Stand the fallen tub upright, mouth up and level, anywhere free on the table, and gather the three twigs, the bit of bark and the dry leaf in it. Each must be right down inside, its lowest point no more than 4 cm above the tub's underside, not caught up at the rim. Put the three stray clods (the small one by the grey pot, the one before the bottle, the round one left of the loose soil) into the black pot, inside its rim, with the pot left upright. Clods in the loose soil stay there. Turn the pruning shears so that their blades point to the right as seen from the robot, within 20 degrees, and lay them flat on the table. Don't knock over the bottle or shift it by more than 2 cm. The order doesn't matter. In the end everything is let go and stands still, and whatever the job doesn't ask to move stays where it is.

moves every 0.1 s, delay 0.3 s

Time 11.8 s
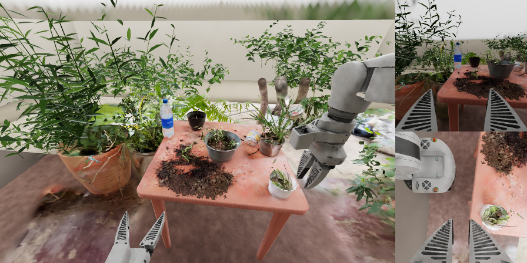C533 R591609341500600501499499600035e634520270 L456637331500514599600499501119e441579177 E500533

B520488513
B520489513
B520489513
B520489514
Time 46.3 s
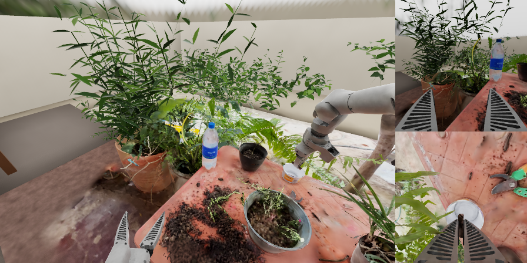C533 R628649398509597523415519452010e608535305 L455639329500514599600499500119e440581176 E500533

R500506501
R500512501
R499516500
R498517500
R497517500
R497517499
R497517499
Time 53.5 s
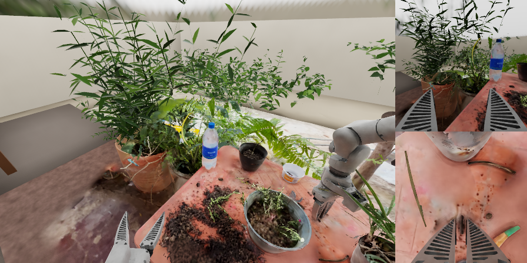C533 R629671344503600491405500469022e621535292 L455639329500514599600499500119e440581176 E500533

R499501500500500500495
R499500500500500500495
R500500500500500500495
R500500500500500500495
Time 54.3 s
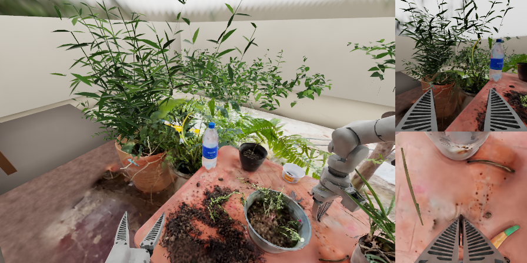C533 R628671344503600491405500469005e621536293 L455639329500514599600499500119e440581176 E500533

R500500500500500500509
R501494500
R501488500
R501483500
R503483499
R504483498
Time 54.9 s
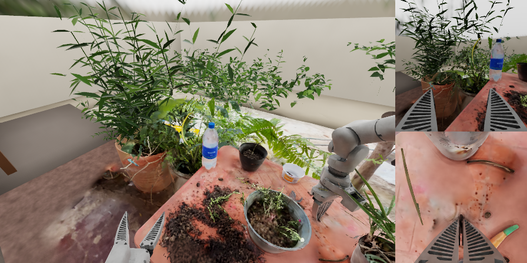C533 R628670344503600491405500469005e621535292 L455639329500514599600499500119e440581176 E500533

R505483498
R505483499
R504485499
R503491498
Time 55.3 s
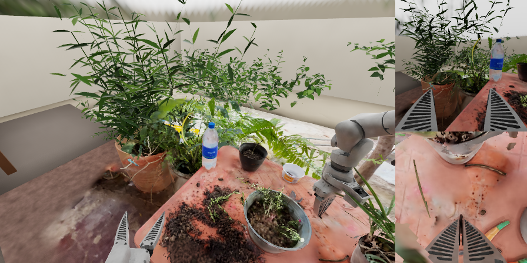C533 R627664344502600491405499469005e622532291 L455639329500514599600499500119e440581176 E500533

R503496498
R504498498
R504499498
R504499498
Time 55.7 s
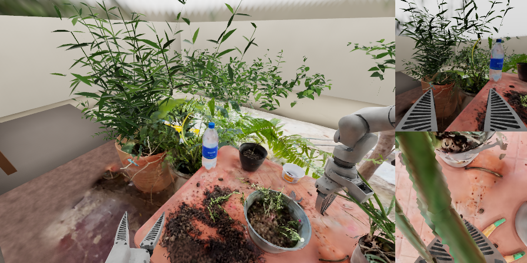C533 R627660344502600491405499469005e623529290 L455639329500514599600499500119e440581176 E500533

R504499498
R502499499
hold
hold
hold
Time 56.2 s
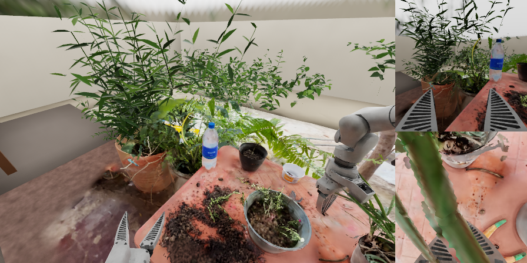C533 R628660344503600491405500469005e623529290 L455639329500514599600499500119e440581176 E500533

R504498515502497499500e497500504
R511493553509490498500e491500512
R512484597517481496500e484502521
R502473619519473495500e477504527
R488469611516469495500e474506528
R479473585511471495500e476506523
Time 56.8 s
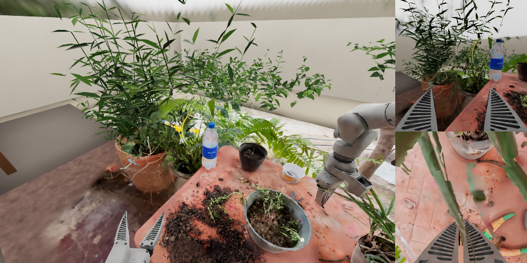C533 R632657357506600499408505460005e620529293 L455639329500514599600499500119e440581176 E500533

R480483551505480497500e483505515
R487494522502491499500e491504508
R494501506
R496502502
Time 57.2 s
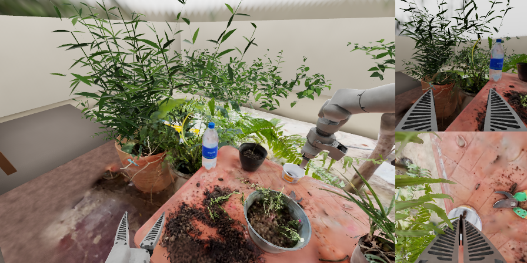C533 R630645395509597521431522431005e612530302 L455639329500514599600499500119e440581176 E500533

R497501502
R497501502
R497501502
R498501501
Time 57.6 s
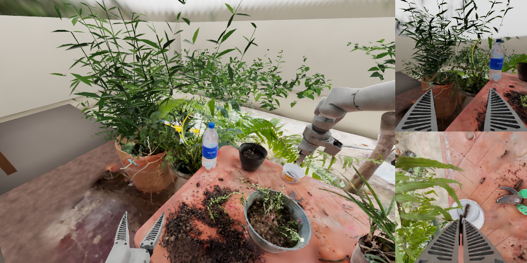C533 R628645398509597522434523428005e611531303 L455639329500514599600499500119e440581176 E500533

hold
hold
hold
hold
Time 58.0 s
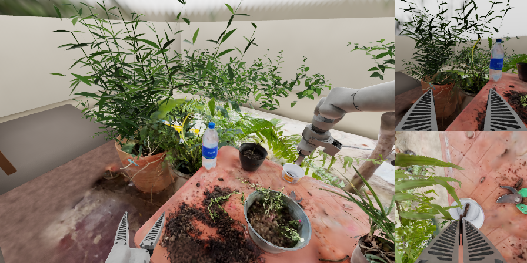C533 R628645399509597523434523428005e611531304 L455639329500514599600499500119e440581176 E500533

R500506500
R500512500
R500515499
R498515499
R498515500
R497516500
R497512499
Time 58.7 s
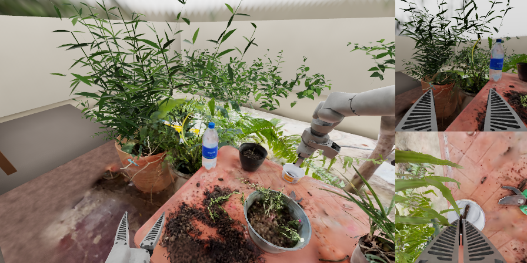C533 R628649399509597523435523428005e610534304 L455639329500514599600499500119e440581176 E500533

R497512499
R498513500
R497515500
R497516500
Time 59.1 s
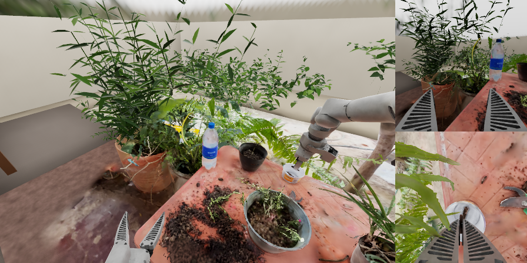C533 R628654399509597523435523428005e609538304 L455639329500514599600499500119e440581176 E500533

R497516500
R497516499
R497512499
R497506499500500501514
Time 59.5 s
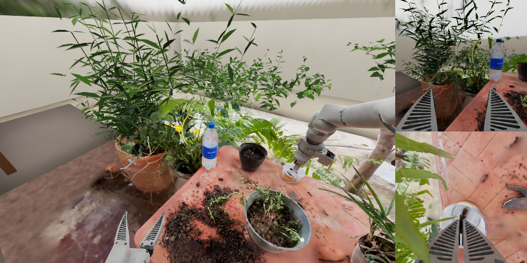C533 R628660399509597523435523428005e607542305 L455639329500514599600499500119e440581176 E500533

R498501500500500501513
R498500500500501501508
hold
R497500500
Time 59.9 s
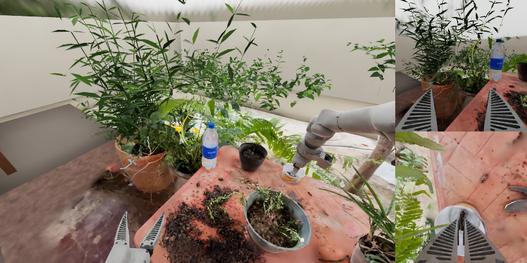C533 R628664399509597523435523428013e606545305 L455639329500514599600499500119e440581176 E500533

hold
R499494499
R500488499
R501482501
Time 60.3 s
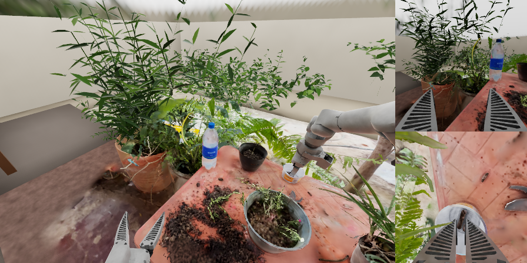C533 R628664399509597523435523428017e606545305 L455639329500514599600499500119e440581176 E500533

R503482501
R504482501
R505482500
R505486500
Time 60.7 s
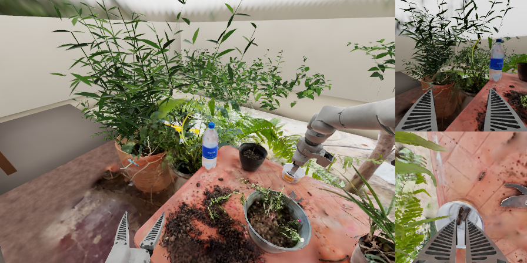C533 R626660399508597523434522428017e607542305 L455639329500514599600499500119e440581176 E500533

R505486500
R505484500
R505482500
R505482500
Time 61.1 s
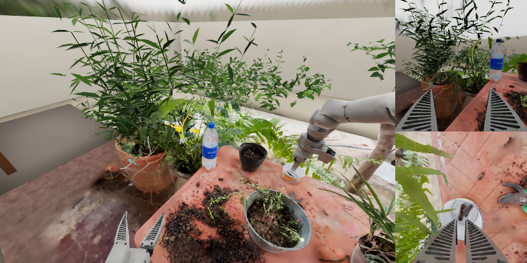C533 R626655399507597523434522428017e609538305 L455639329500514599600499500119e440581176 E500533

R505482500
R506481500
R506486500
R505493500
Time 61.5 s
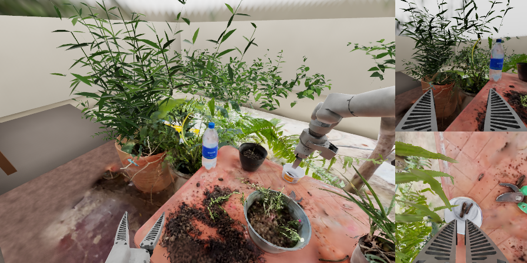C533 R626648399507597523434522428017e610534304 L455639329500514599600499500119e440581176 E500533

R505497499
R505498498
R505498499
R505498499
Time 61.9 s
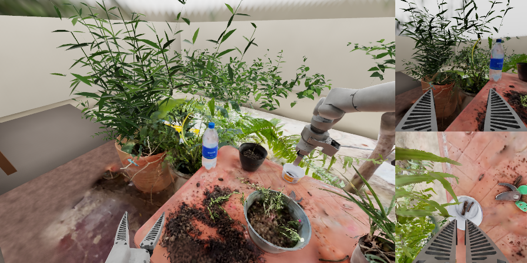C533 R626645399507597523434522428017e610532304 L455639329500514599600499500119e440581176 E500533

R504498500
R502499500
hold
hold
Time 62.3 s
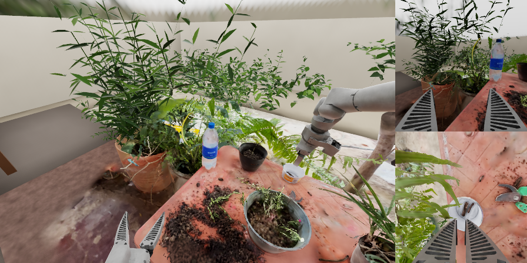C533 R627645399508597523434522428017e611531303 L455639329500514599600499500119e440581176 E500533

hold
R504502495500503502500e504500497
R514508483501513506500e512501488
R522515467502525511500e523502478
R526520451500532515500e528503470
R523521445499533516500e528504467
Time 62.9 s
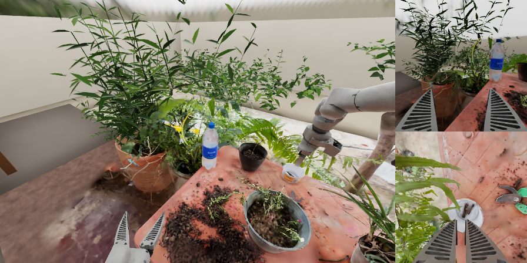C533 R629646397507597523431521431017e612531302 L455639329500514599600499500119e440581176 E500533

R517519450498529513500e523505469
R507512465498519509500e515504478
R500504485499509505500e507502490
R496499500501502502500
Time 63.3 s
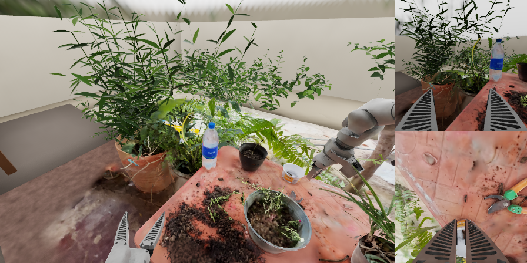C533 R638653379498598521406506466017e621533292 L455639329500514599600499500119e440581176 E500533

R496498504
R496499504
R496499504
R496499504
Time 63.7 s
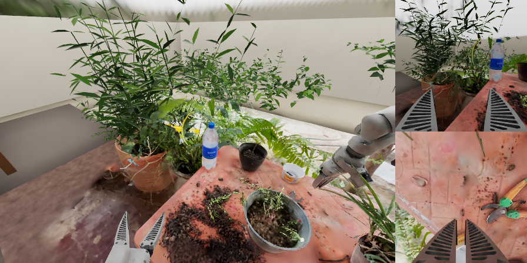C533 R640656372496598520403501477017e624534288 L455639329500514599600499500119e440581176 E500533

R497499503
R498499502
hold
hold
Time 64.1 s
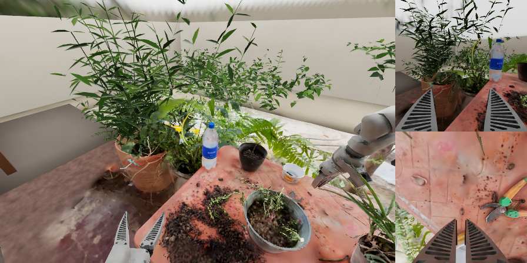C533 R639656373496598520403501477017e624533288 L455639329500514599600499500119e440581176 E500533

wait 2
R499506500
R499512500
R501517498
R501517498
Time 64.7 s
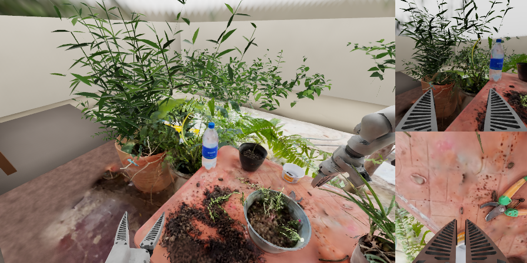C533 R639656373495598521403500477017e624534288 L455639329500514599600499500119e440581176 E500533

R500517498
R500516498
R500517498
R499517498
